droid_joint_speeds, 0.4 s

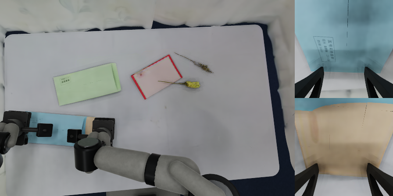R joints -54 -13 -87 -65 38 70 -19, 358 124 13, 1 -3 -100, 99 -10 1, 69. L joints -42 68 -63 -90 -23 11 -56, 407 408 19, 3 18 -98, -99 15 0, 59. Camera 414 17 742, 9 -7 -99, -7 -100 6

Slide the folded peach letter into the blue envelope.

[0.10, -0.41, 0.00, 0.51, -0.20, -0.05, -0.21, 0.24, 0.00, 0.00, 0.00, 0.00, 0.00, 0.00, 0.00, 0.35]
